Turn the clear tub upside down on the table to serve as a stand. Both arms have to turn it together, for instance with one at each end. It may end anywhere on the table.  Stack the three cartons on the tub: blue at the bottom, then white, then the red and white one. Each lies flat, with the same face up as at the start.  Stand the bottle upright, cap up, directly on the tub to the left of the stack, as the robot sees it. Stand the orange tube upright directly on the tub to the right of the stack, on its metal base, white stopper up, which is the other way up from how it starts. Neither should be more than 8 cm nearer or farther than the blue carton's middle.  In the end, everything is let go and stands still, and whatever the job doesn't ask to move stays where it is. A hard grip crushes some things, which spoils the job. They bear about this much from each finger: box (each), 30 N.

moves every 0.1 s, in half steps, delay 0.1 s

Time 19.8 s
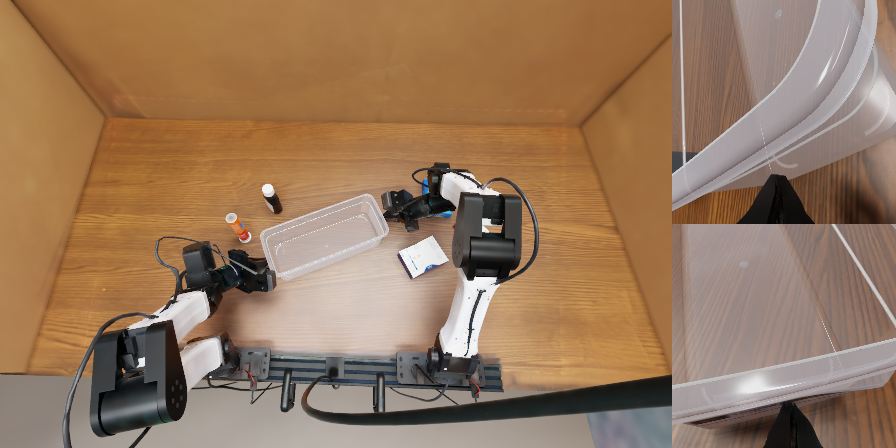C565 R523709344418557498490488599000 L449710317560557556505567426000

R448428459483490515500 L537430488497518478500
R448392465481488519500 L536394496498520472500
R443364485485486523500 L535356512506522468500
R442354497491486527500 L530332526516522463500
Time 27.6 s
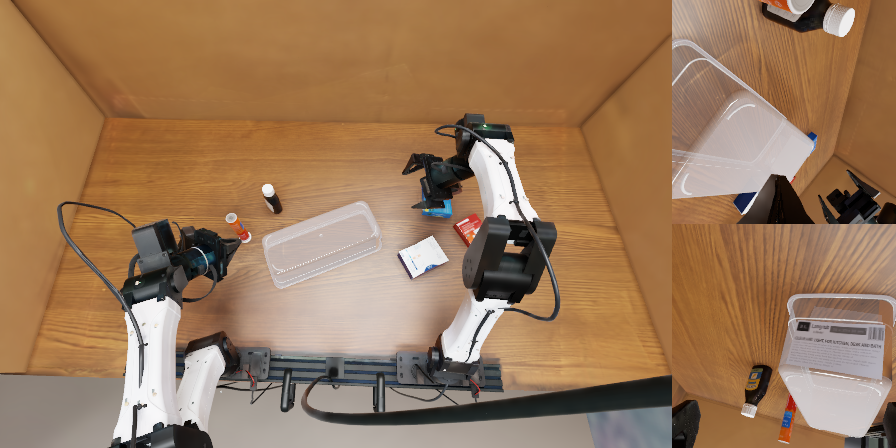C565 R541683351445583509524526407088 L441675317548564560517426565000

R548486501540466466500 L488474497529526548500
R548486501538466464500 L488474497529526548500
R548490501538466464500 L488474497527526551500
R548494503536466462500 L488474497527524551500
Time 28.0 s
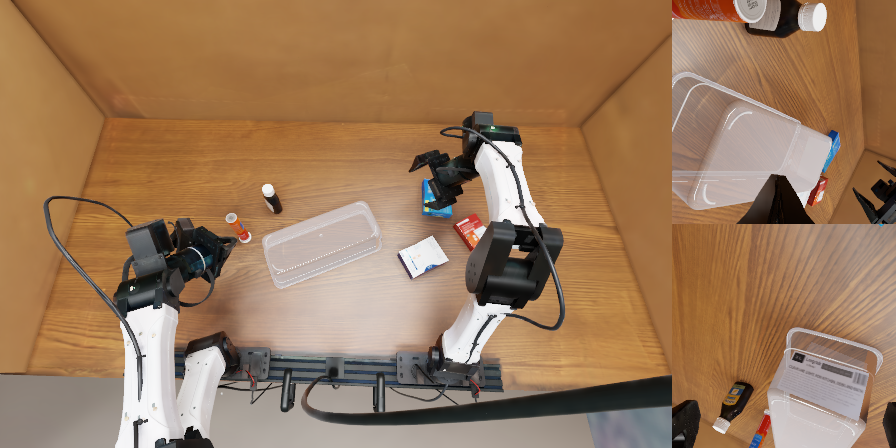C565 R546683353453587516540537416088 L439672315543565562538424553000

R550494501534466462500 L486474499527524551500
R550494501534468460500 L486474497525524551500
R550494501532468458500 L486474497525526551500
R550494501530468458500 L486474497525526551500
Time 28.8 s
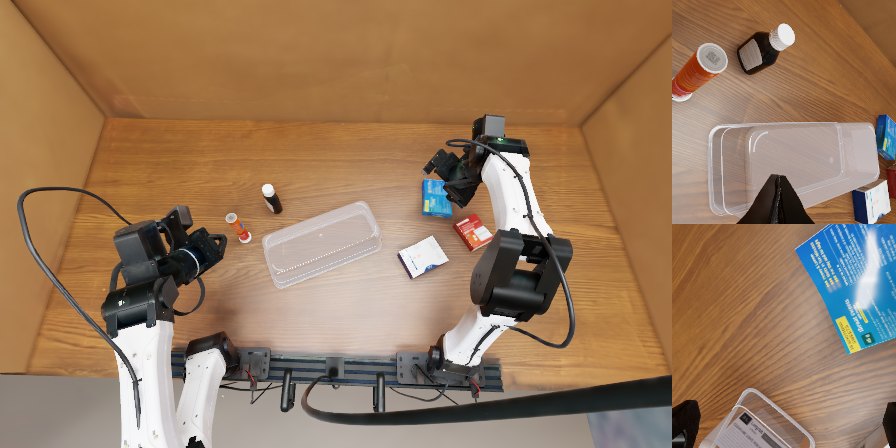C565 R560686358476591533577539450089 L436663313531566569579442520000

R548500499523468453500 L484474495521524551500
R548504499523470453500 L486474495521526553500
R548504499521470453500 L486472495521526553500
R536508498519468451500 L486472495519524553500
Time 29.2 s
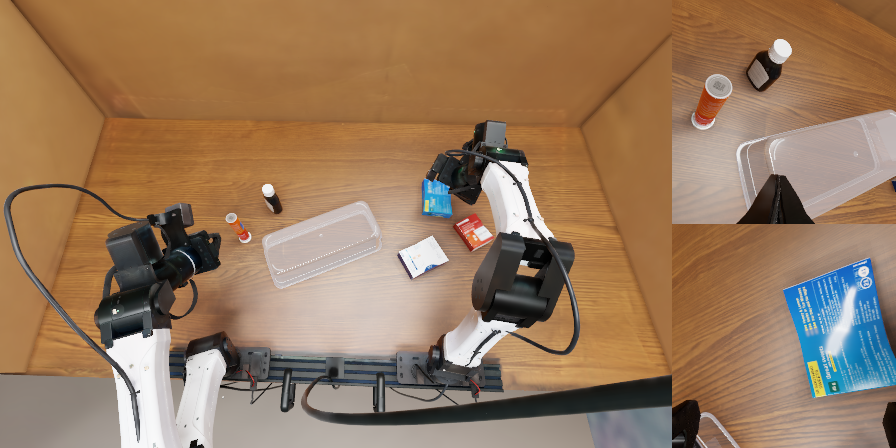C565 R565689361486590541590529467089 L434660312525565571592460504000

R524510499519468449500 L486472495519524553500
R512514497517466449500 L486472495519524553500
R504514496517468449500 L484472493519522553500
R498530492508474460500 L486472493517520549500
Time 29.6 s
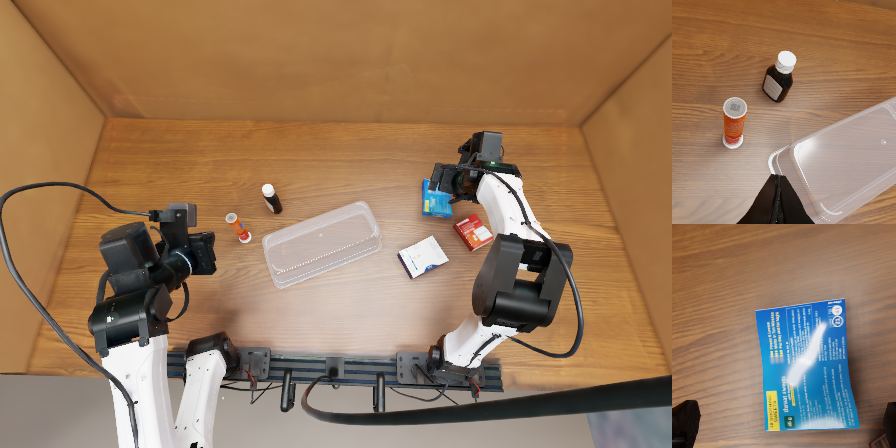C565 R568694363498587549598511485089 L432656311519564574598483490000

R499540486500482470500 L488476495514518543500
R503544488497490478500 L490480497512516537500
R501540488497494484500 L492484496508512530500
R497534488495498490500 L494500498503506518500
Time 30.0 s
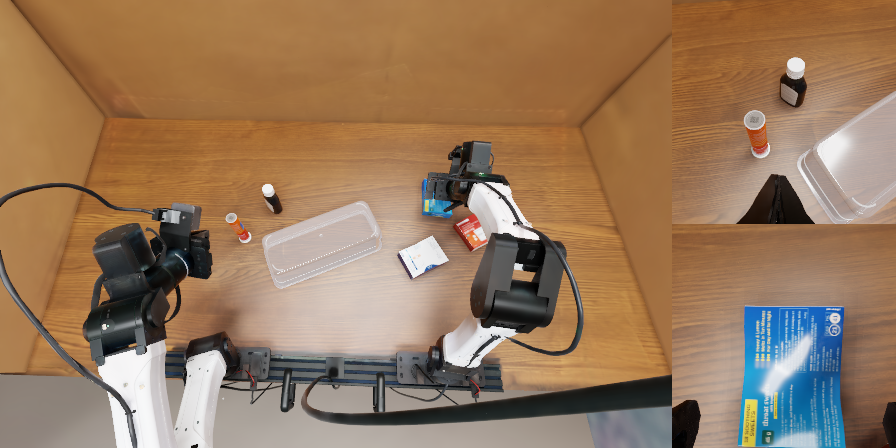C565 R569699362503587550600501492089 L431653311515563576598500481000

R495524488496502492500 L494514502499502510500
R496514492498504494500 L496522504496500504500
R494512492498504496500 L496528506494500502500
R494512492498506498500 L496534506492500500500
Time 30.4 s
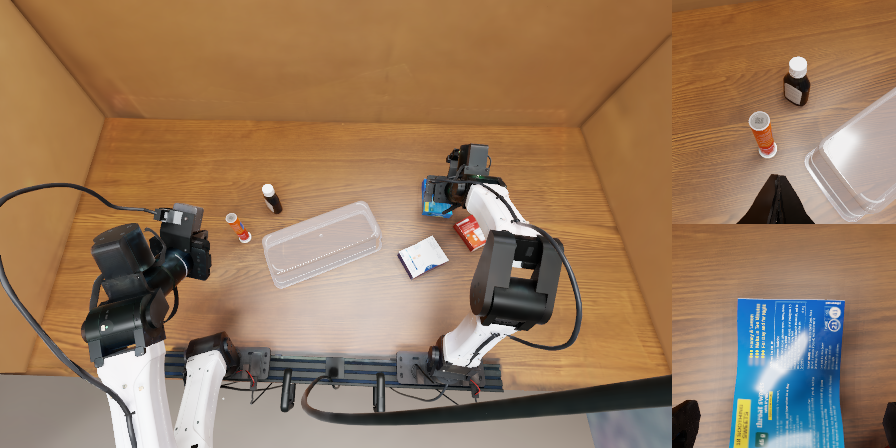C565 R569701362504587549600500492089 L431653311515563576598502479000

R494512492500506498500 L494540508490500499500
R494510492500508498500 L496542508490500499500
R494510492500508498500 L498542508490500497500
R493512490498506498500 L498536504492498498500
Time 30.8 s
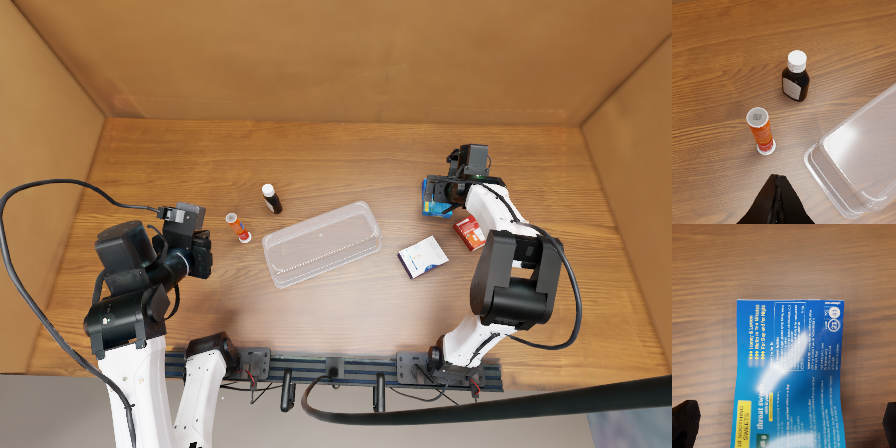C565 R569701362504587549600501490089 L431656311516566574598501478000

R495510490 L498530502494498498500
R495510490 L498524502
R496508492 L498524502
R498502496 L498524502
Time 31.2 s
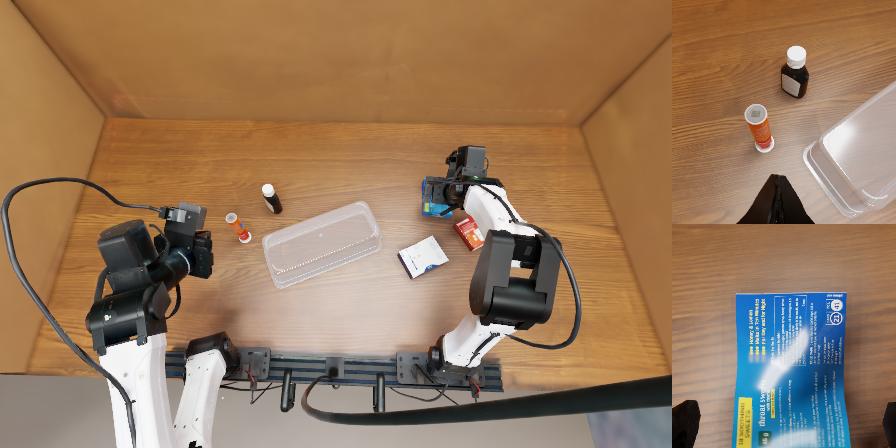C565 R568703361505588548599501489089 L431657312516566573598501478000

L498524502
R502496502 L498516500
R500496502 L498508500
R500496500 L496506500
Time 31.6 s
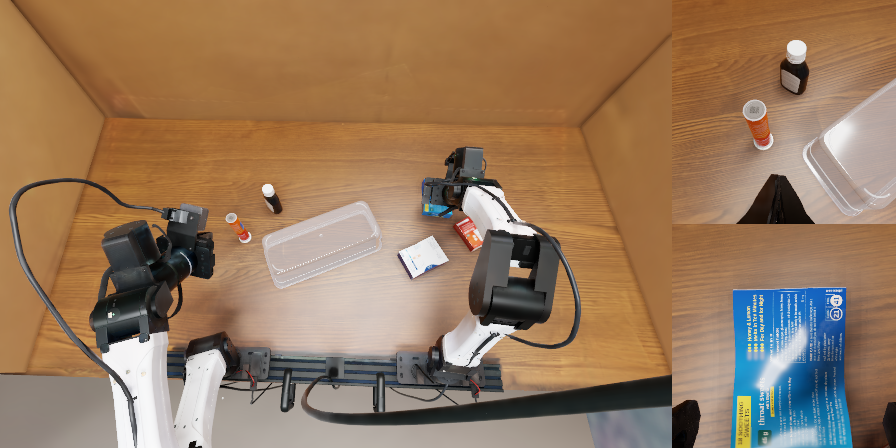C565 R568703361506588547599500488089 L431659312516567572598500478000

R500496500 L496504500
hold
R500496500
R500496500
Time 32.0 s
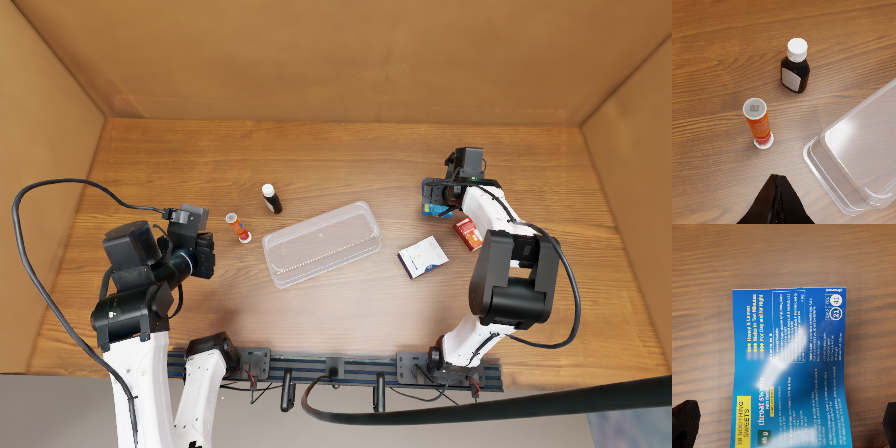C565 R568703361506588547599500488089 L431660312516567572598500479000

R500496500
R500496502
R500496502
R500496502
R500496502
R500496502
R500496502
R500496502
R500496502
R500496502
R500496502
R500496502
R500496502
R504484530510502499500
R505472558518502499500
R505470560518502499500
R505494554512502499500
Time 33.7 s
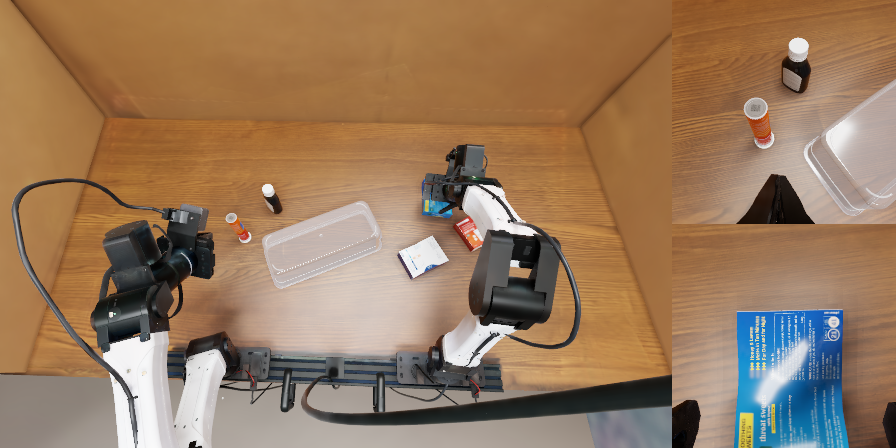C565 R569698366507583555599500488089 L430660312516567572598500479000

R502528544
R499564514490502503500
R495578490484502503500
R495576476482502503500
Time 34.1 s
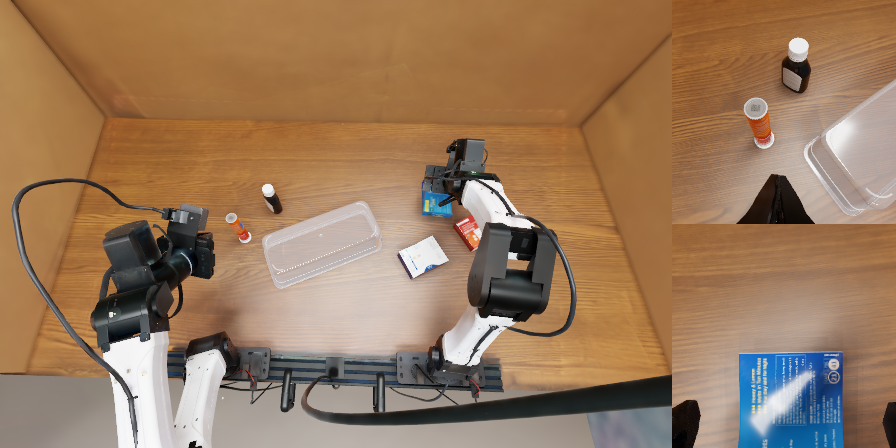C565 R569700370507582557599500488089 L430660312516567572598500479000

R494576470480502503500
R495576474482502503500
R495572482484502503500
R495570486484502503500
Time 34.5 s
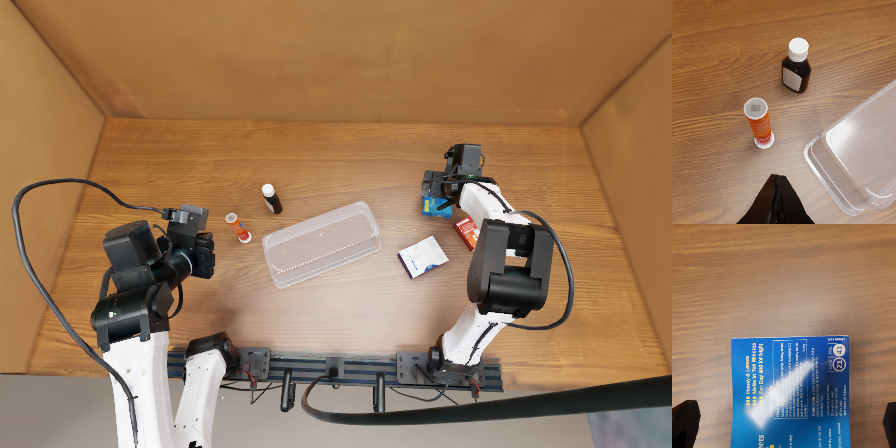C565 R569705368507584554599500487089 L430660312516567572598500479000

R495568486484500503500
R495560486486500503500
R495556488488500503500
R495556488488500503500
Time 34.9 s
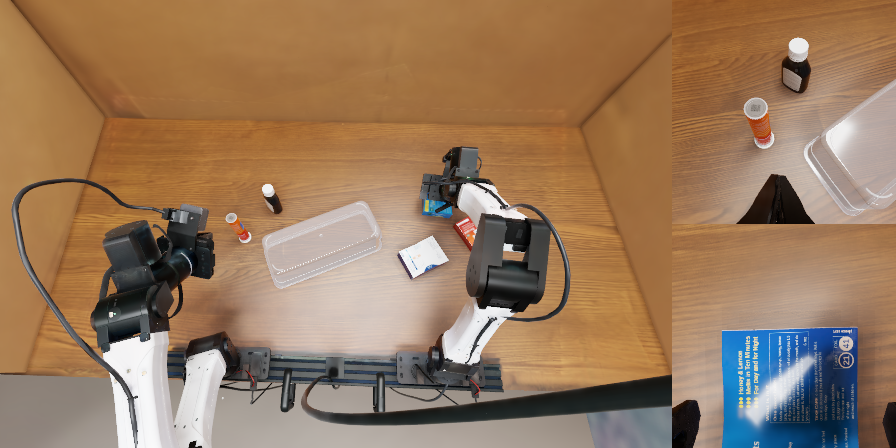C565 R569709368506585552599500487089 L430660312516567572598500479000

R497558486486500503500
R497558484486500501500
R497556486486502501500
R497550486488500501500
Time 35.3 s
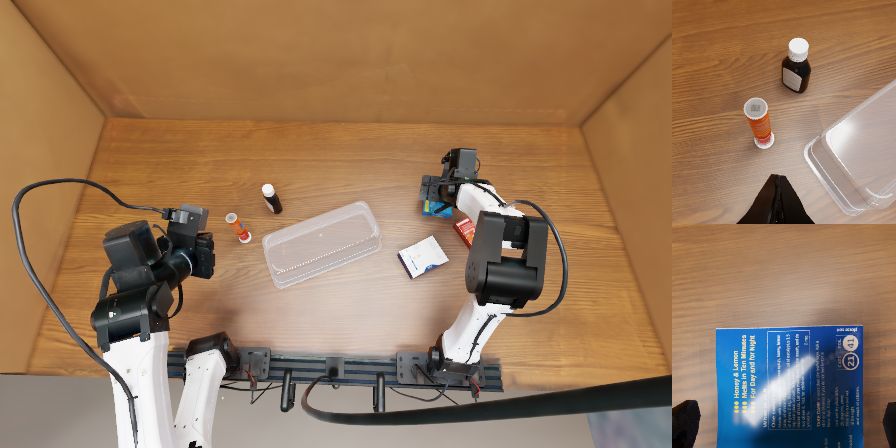C565 R569712368506586550599501487089 L430660312516567572598500479000

R495546486488500503500
R495542488490500503500
R495540488490500503500
R495540488490500501500
R497542486490500501500
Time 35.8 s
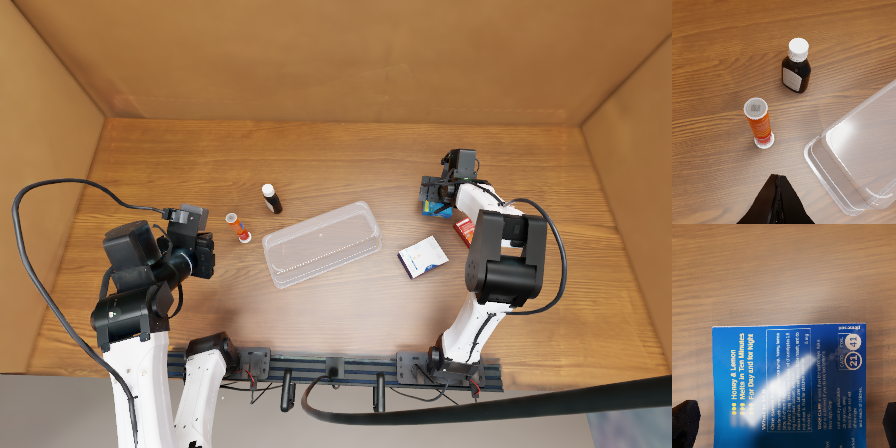C565 R569713368506587549599501487089 L430660312516567572598500479000

R497534488492500500500
R495520490
R498508496
hold
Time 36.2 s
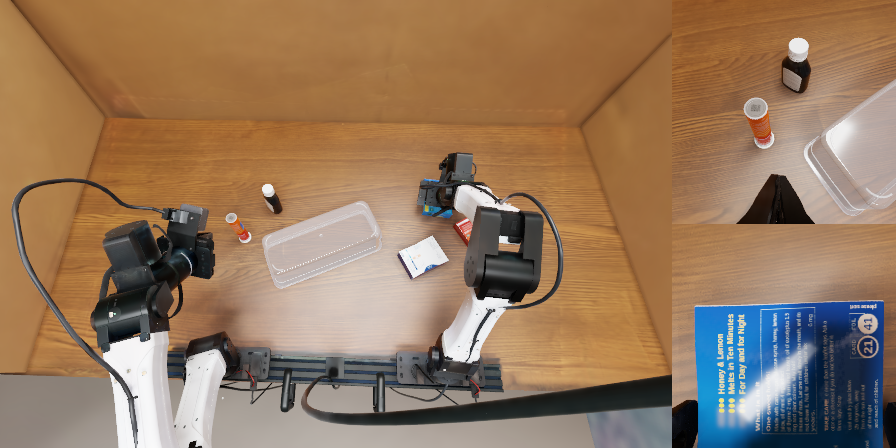C565 R569717367505588546599501487089 L430660312516567572598500479000

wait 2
R500502500500502500495
R500502500500502500495
R500500500500502500494
R502500500498500500494
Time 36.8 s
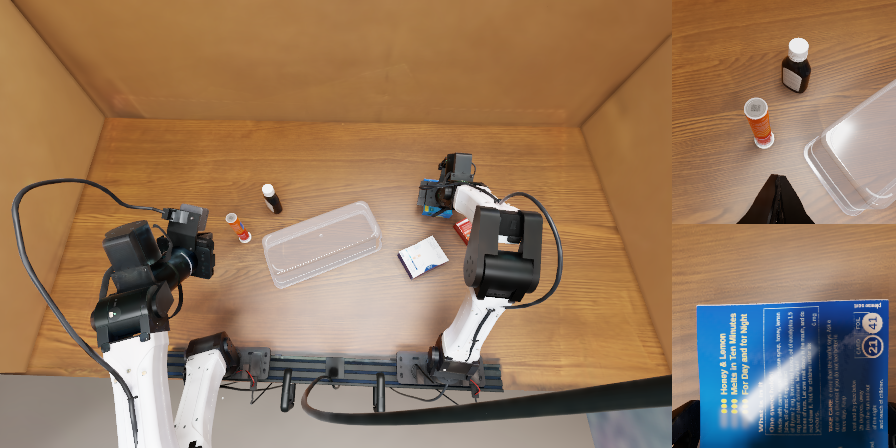C565 R568717367505588546599501487083 L430660312516567572598500479000

R502500500500500500494
R502500500500500500494
R502498500500500500494
R502498500500500500494
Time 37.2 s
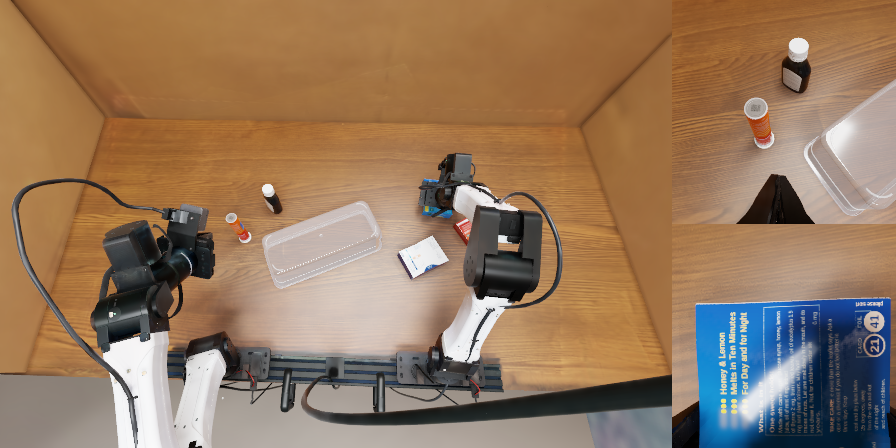C565 R568718366505588546599501487075 L430660312516567572598500479000

R500498500500500500494
R502498500500500500494
R502498500500500500494
R502498500500500500495
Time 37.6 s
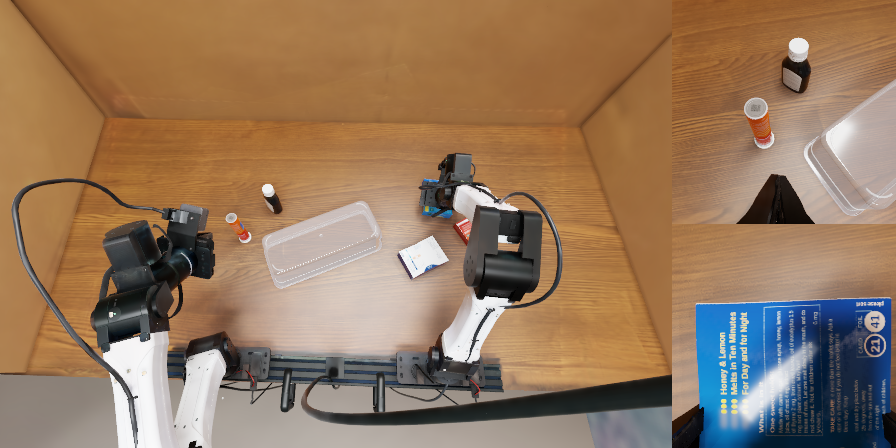C565 R568718366505588546599501487072 L430660312516567572598500479000

R502498500500500500507
R503450512506500500500
R503404524512500497500
R485358525518490499500
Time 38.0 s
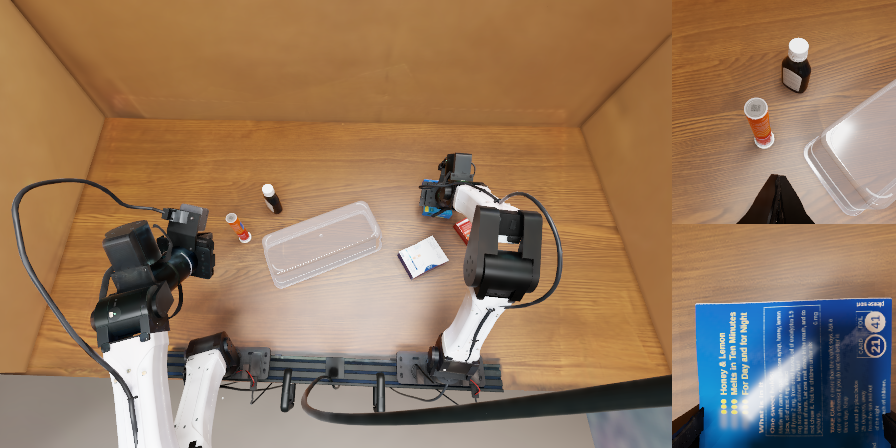C565 R568717365505590542599501487072 L430660312516567572598500479000

R470322530526478499500
R474342536528480498500
R463386510520484499500
R452436471506492500500
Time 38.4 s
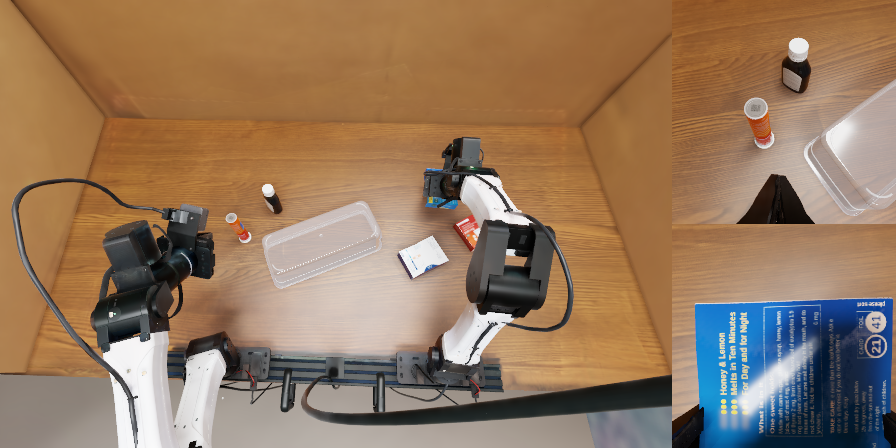C565 R567701366504588547600500491072 L430660312516567572598500479000

R460458468
R454448471504494500500
R449438475506492502500
R434434470508490502500
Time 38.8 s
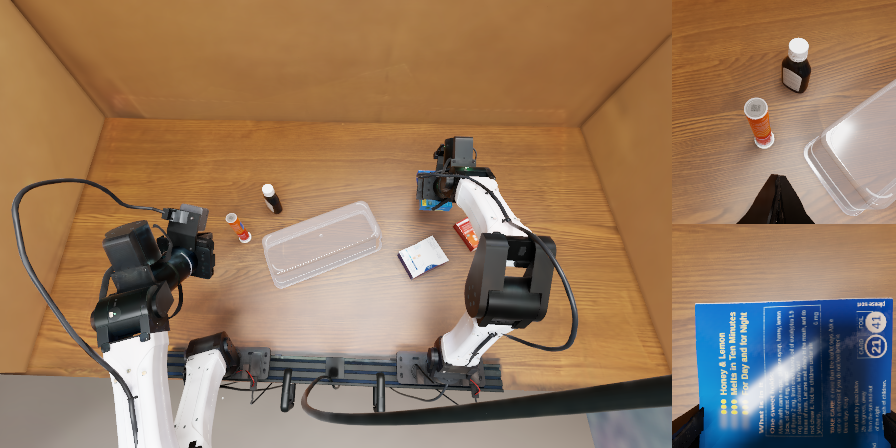C565 R558697360501590544600500497072 L430660312516567572598500479000

R430430470512490501500
R430436466510490501500
R432444466508492502500
R432448466508492502500
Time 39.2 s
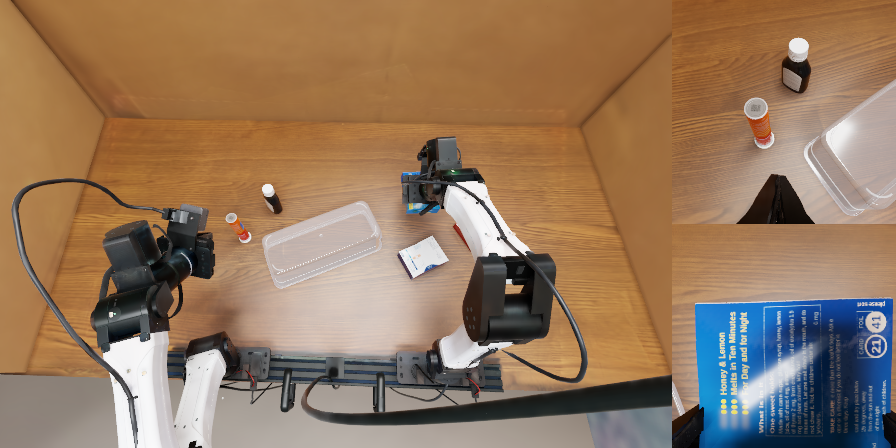C565 R546690355497589546600501505072 L430660312516567572598500479000

R432450464506492502500
R432452462506492500500
R432452464508492502500
R427428478516492503500
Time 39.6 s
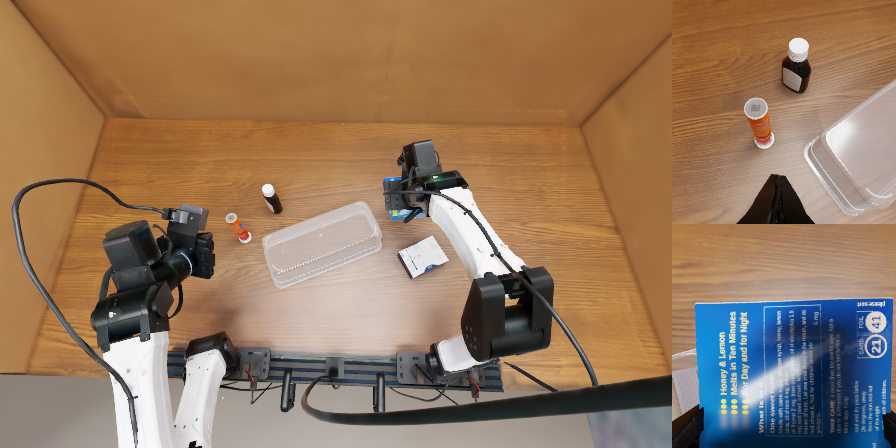C565 R533686349494589545599501513072 L430660312516567572598500479000

R423406490522494507500
R421410488520494507500
R423414486521494509500
R427446480512494505500
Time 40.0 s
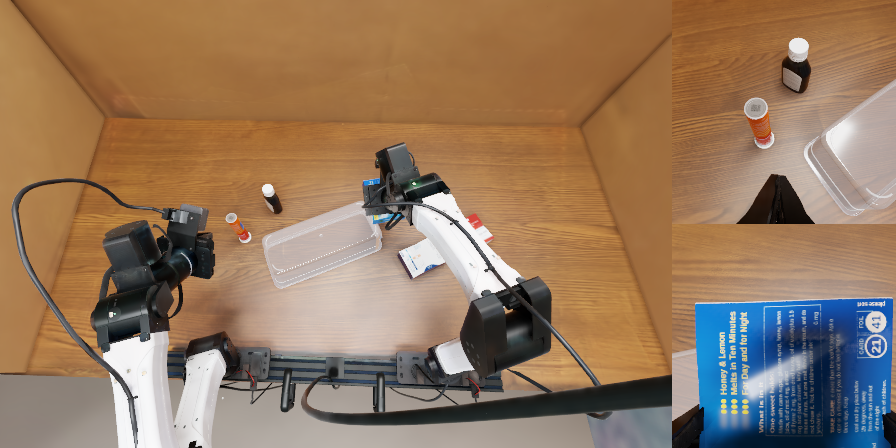C565 R520680345490588547598501520072 L430660312516567572598500479000

R429472480506496502500
R447476491504498502500
R445472491506498504500
R439470487506496504500
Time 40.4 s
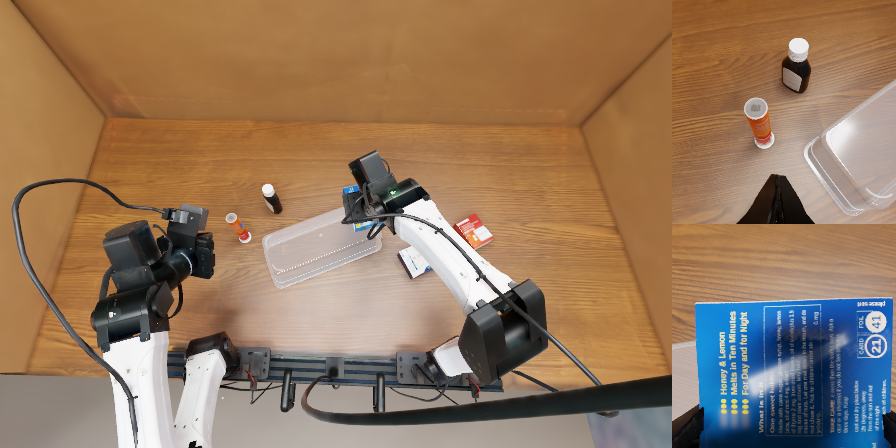C565 R510679340488588545597501524072 L430660312516567572598500479000

R423468478506492504500
R417470477506492504500
R417472481510494505500
R415472487510494507500
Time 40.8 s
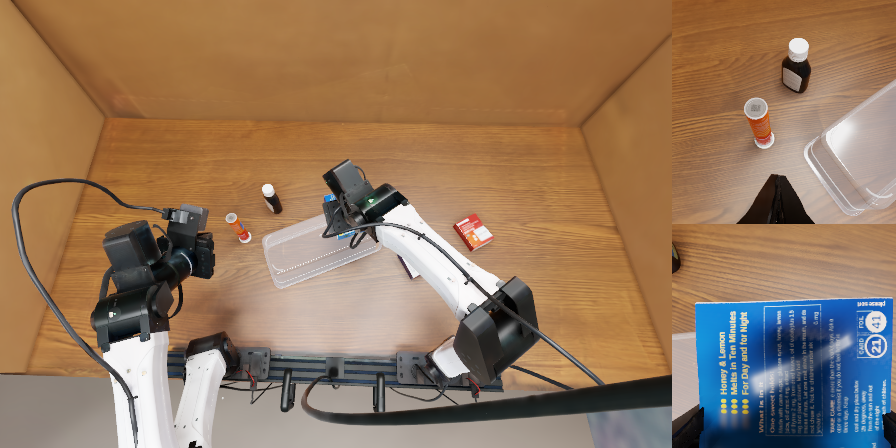C565 R497679334485588544595501532072 L430660312516567572598500479000

R442472497510498507500
R456494494506500506500
R467514488504500502500
R471528480500498498500
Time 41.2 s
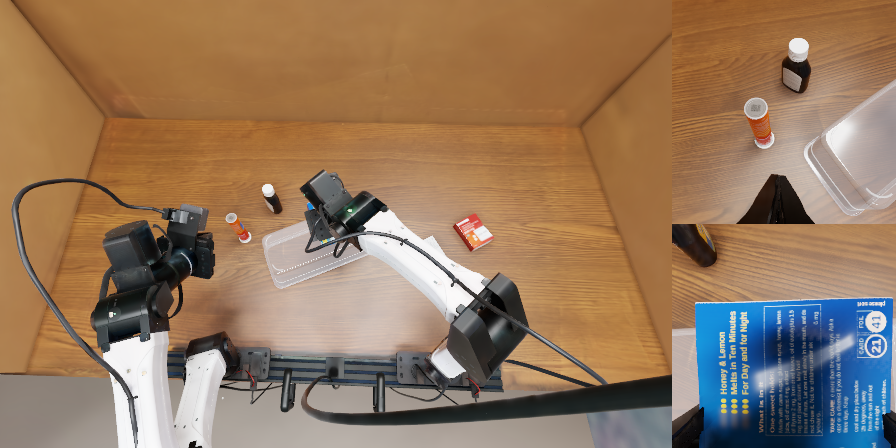C565 R489679331482588545594502535072 L430660312516567572598500479000

R481536477498498494500
R489536487500494494500
R490530497504490494500
R494526498506488494500
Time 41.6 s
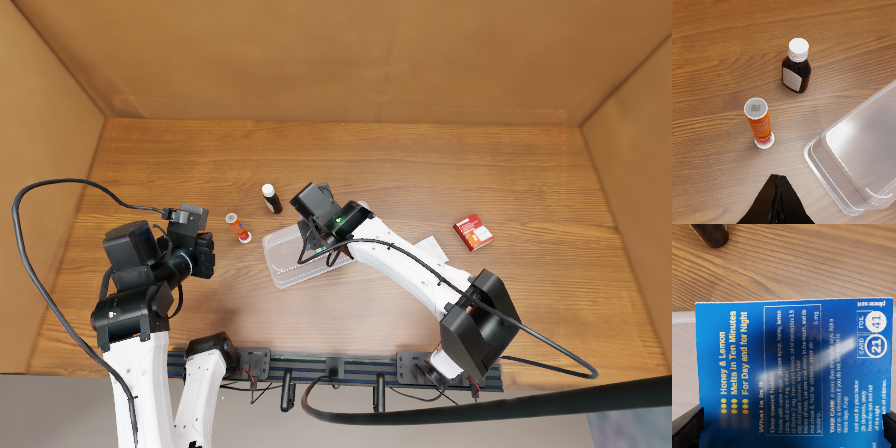C565 R486685328483589542593500537072 L430660312516567572598500479000

R494520498506488494500
R498516498504490496500
R498514500504494498500
R498516500
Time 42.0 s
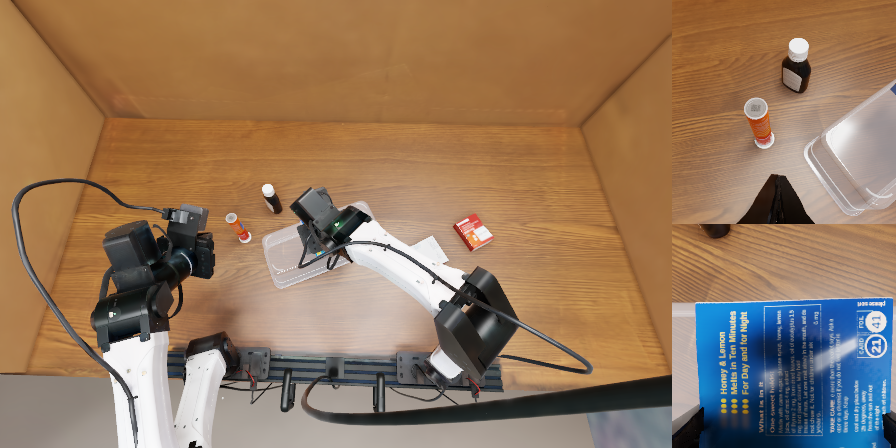C565 R486689328482589543591498541072 L430660312516567572598500479000

R498514500
R498514500500504500500
R498514502500510504500
R498510502500510504500
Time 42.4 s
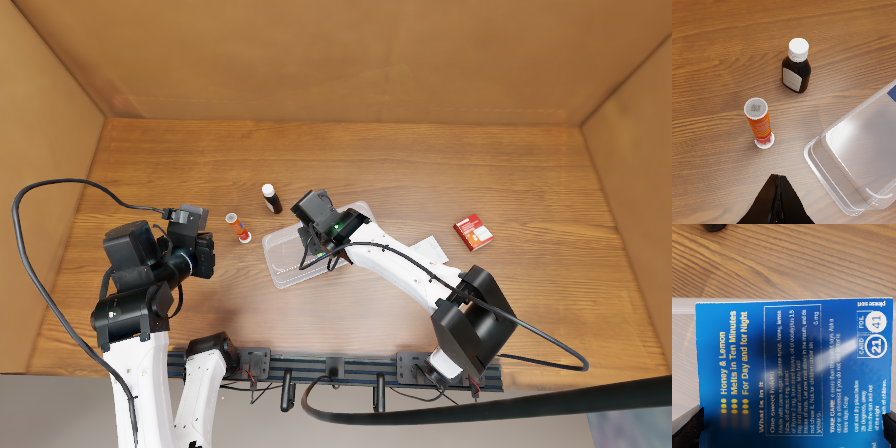C565 R486691328483589542592499540072 L430660312516567572598500479000

R498504500500506504500
hold
hold
hold
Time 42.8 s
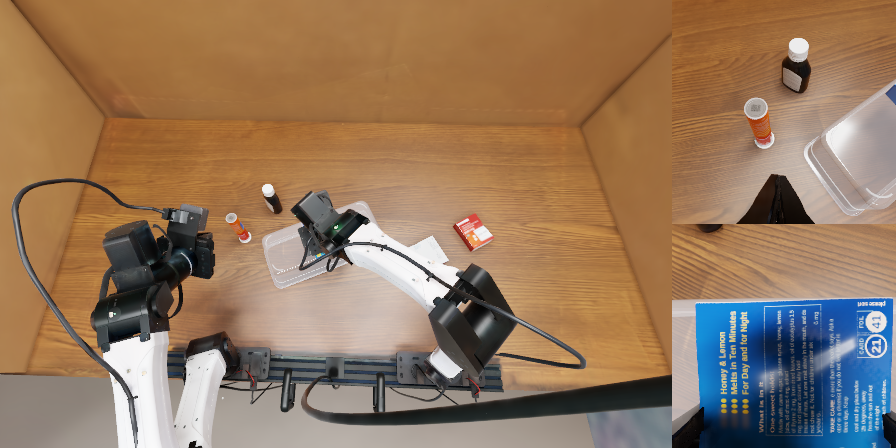C565 R486692328483589542592500538072 L430660312516567572598500479000

R498500502502502502518
R498500500502502502518
R500500500502502500510
hold
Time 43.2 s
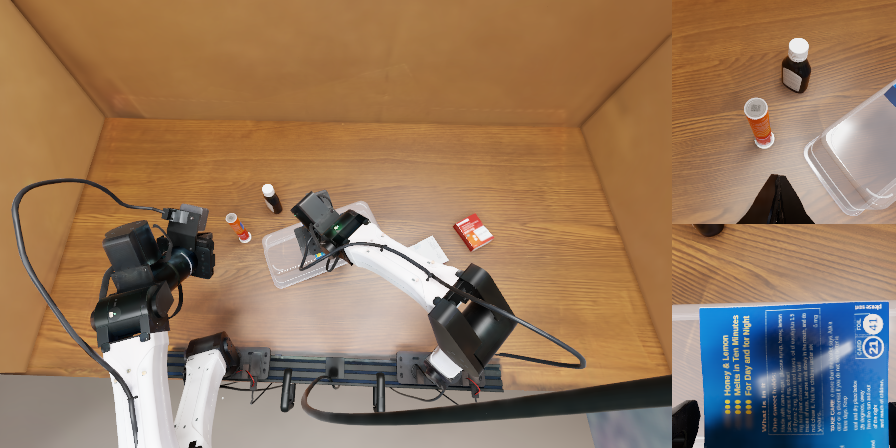C565 R486692328483589543593500537089 L430660312516567572598500479000

hold
hold
R500468500506500506500
R500438500513500513500
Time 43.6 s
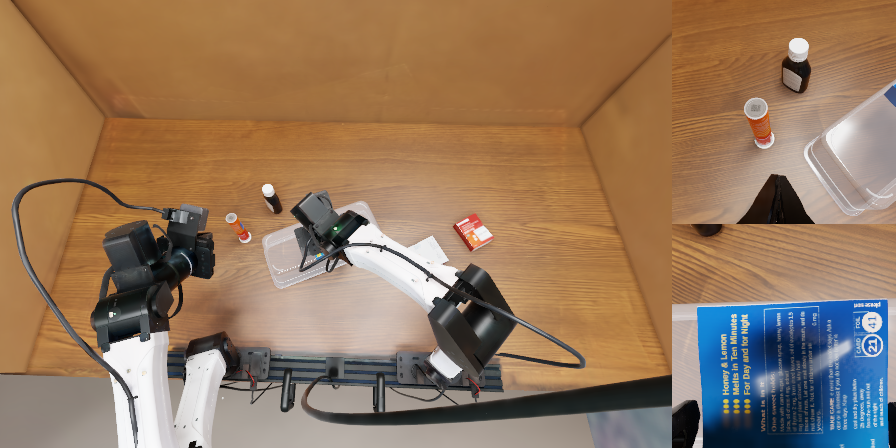C565 R486692328483589543593500537089 L430660312516567572598500479000

R500422498515500515500
R500414500517500517500
R502416498517498517500
R504416496517498517500
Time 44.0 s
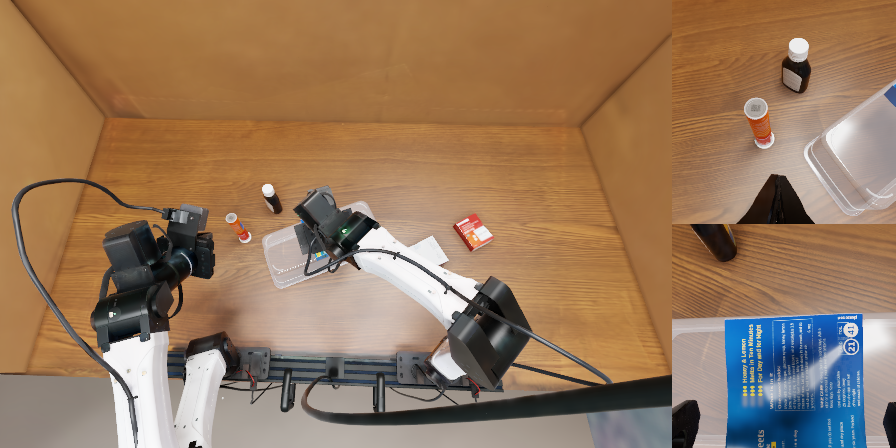C565 R486682328477584549593504537089 L430660312516567572598500479000

R522404505511514517500
R543398516505530518500
R561430513497542514500
R571454510497546514500
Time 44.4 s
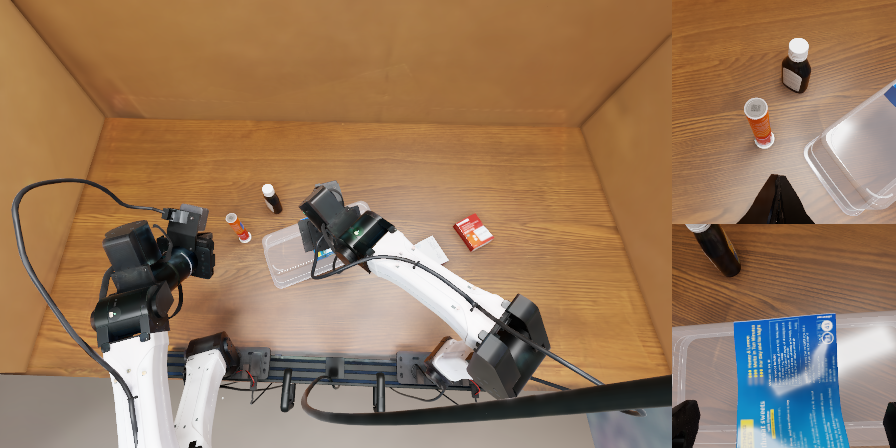C565 R491673327478583552596507528089 L430660312516567572598500479000

R562474502497538510500
R568492496494540508500
R580510490490542505500
R570512490492536504500
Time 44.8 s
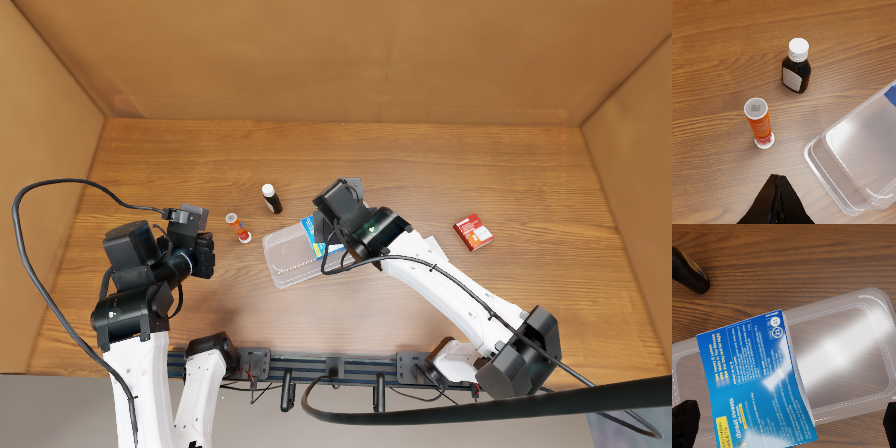C565 R501673326487585551599510509089 L430660312516567572598500479000

R570504492494538506500
R576502490494544508500
R587506487494550508500
R589508487494552508500
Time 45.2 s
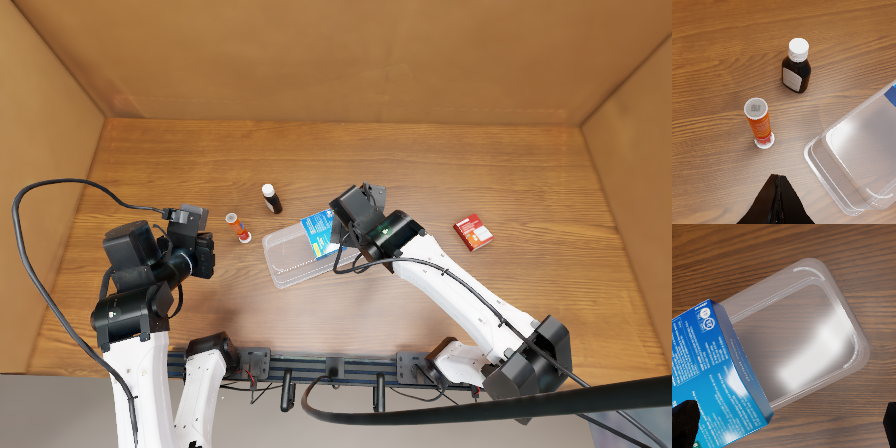C565 R510676324494587549599512491089 L430660312516567572598500479000

R589512487494554508500
R589512487496554508500
R587514485496554508500
R587516485496552508500
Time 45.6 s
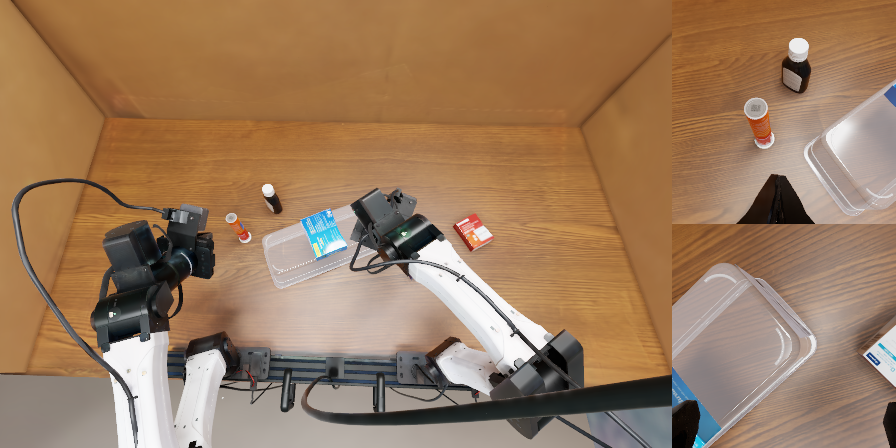C565 R523679321504589545593514465089 L430660312516567572598500479000

R585518485496552508500
R585522483496552506500
R582520489500552506500
R578520494502552508500
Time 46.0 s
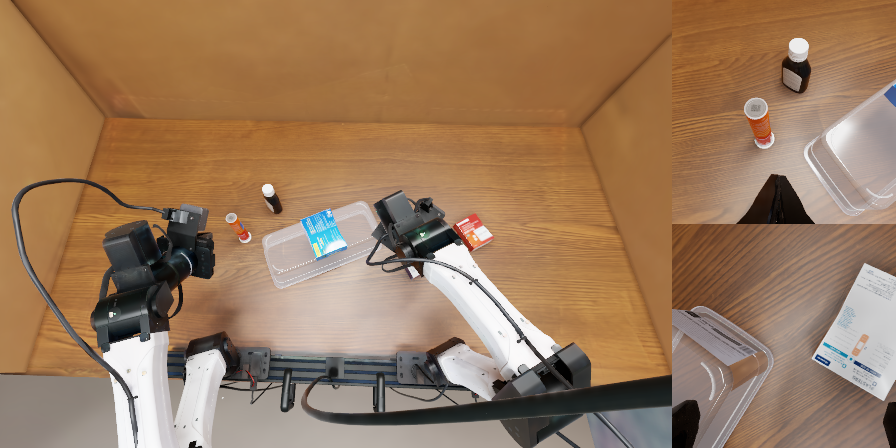C565 R537685319514591540578515439089 L430660312516567572598500479000

R574530494500550504500
R570542494496548502500
R554538493494538500500
R550538493494538500500
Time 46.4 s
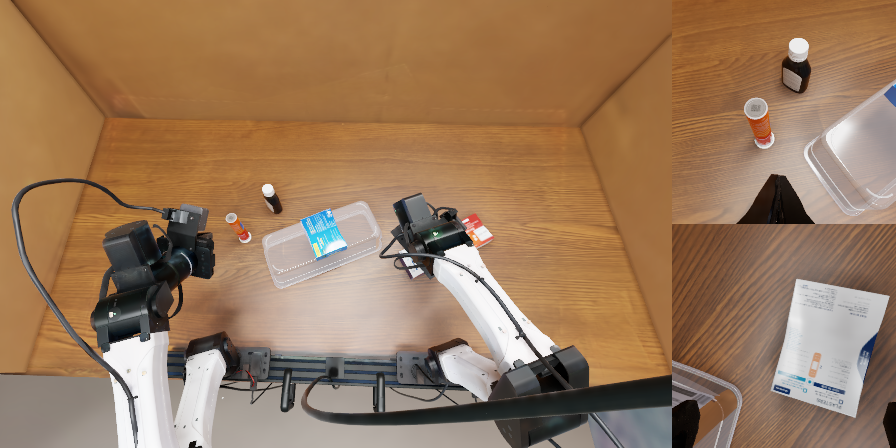C565 R547691317521592533560514422089 L430660312516567572598500479000

R548534493496536500500
R546530493498536500500
R534530496500526500500
R522528499500520500500
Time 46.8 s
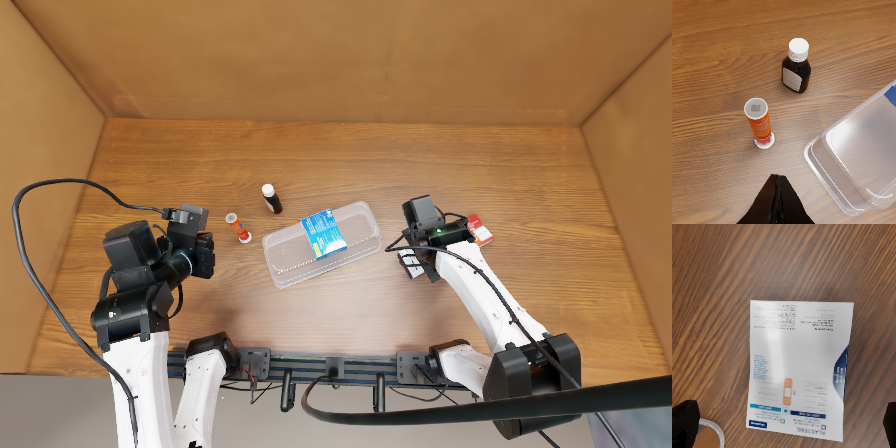C565 R553696316525592528547514413089 L430660312516567572598500479000

R516526497498514498500
R516524497498512498500
R514518497500510498500
R508510498500506498500
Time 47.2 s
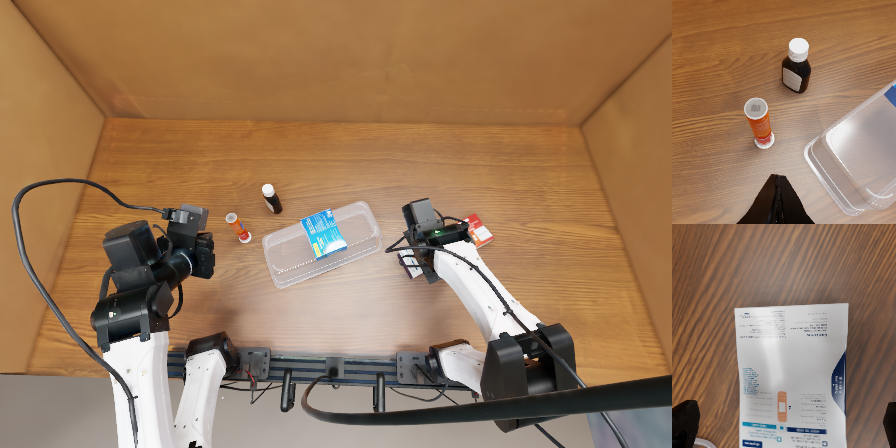C565 R553700316526593527543514411089 L430660312516567572598500479000

R502504498500502498500
R494502500500498498500
R496502500
hold
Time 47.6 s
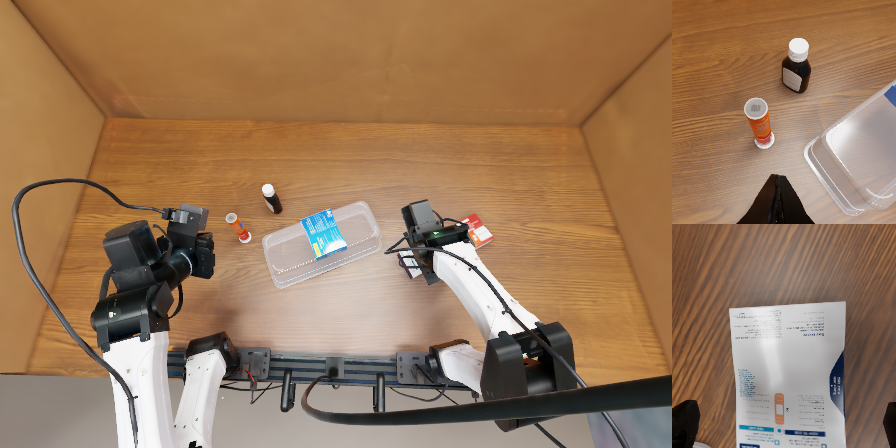C565 R553700316526593527543514411089 L430660312516567572598500479000

hold
hold
hold
hold
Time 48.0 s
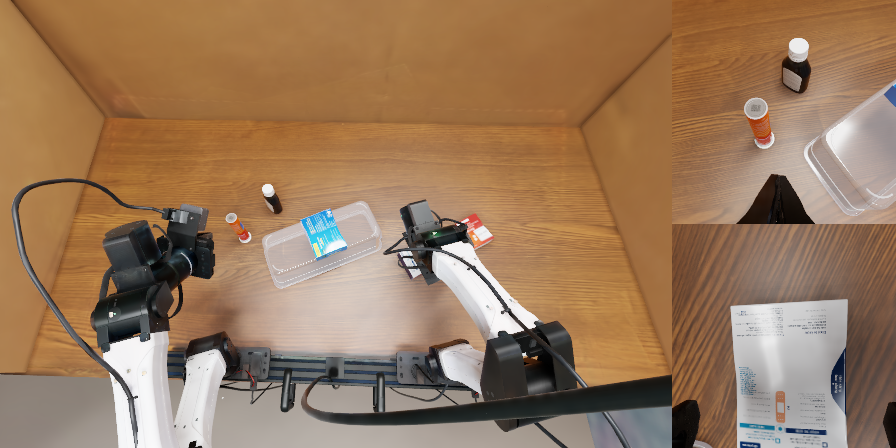C565 R553700316527592527543513411089 L430660312516567572598500479000

hold
hold
R510512505498504500500
R519522511496508500500
R519530513494508498500
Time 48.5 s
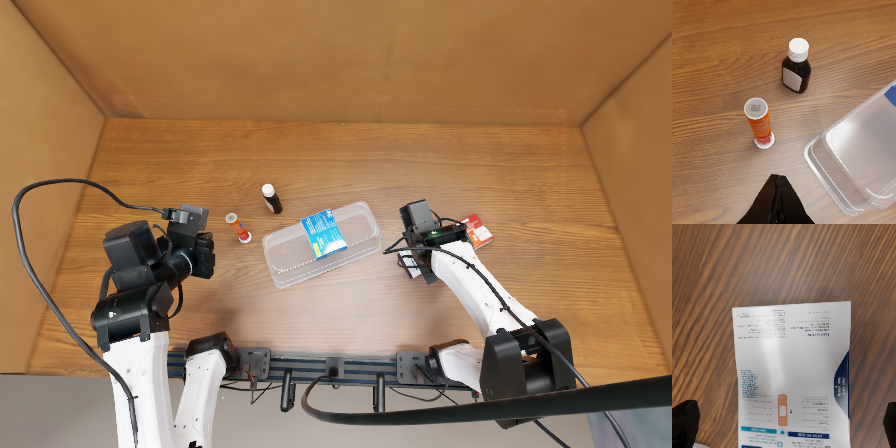C565 R553701317527592527542513410089 L430660312516567572598500479000

R517530513494506498500
R500528508494500498500
R490526503492494498500
R490526501492494498500
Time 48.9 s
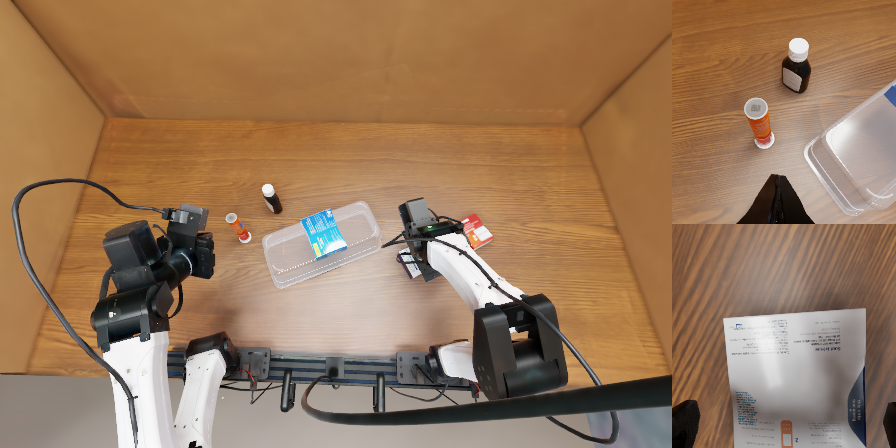C565 R554707318529593522541509409089 L430660312516567572598500479000

R494526500490496499500
R498526498490498499500
R500524500492498498500
R498514502
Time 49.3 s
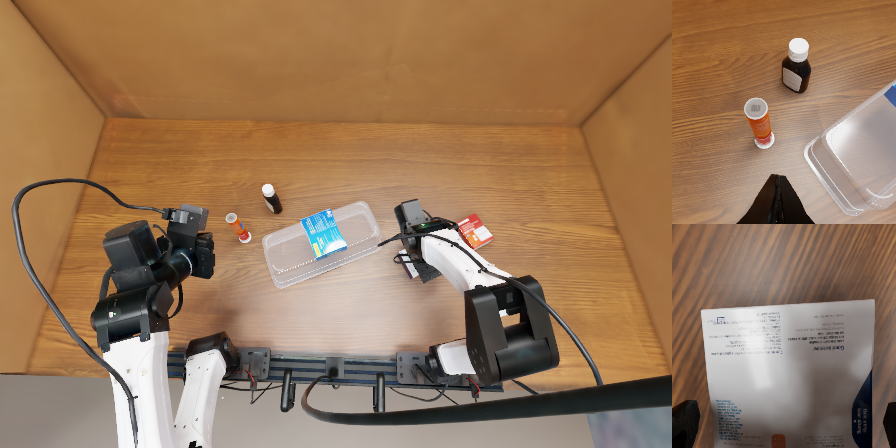C565 R553712318530594518542504409089 L430660312516567572598500479000

R498512502496498500500
R498514500
R500516500494498498500
R500516498
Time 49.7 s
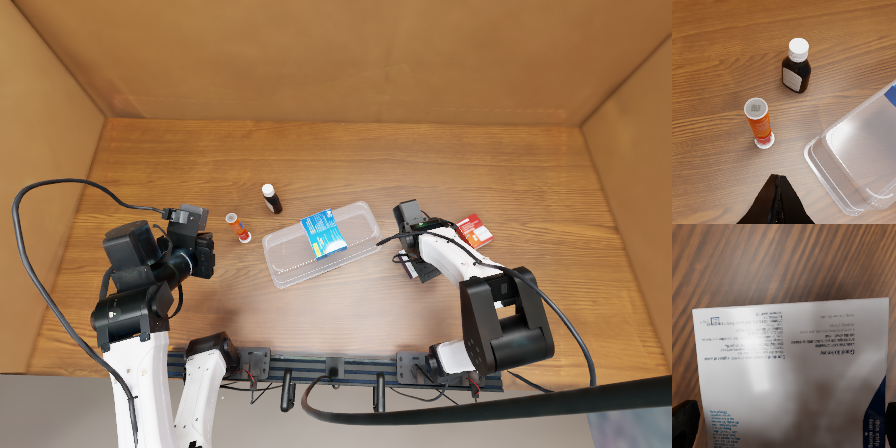C565 R553714318530594516542502409089 L430660312516567572598500479000

R500514500
R498508502
R500504500
hold
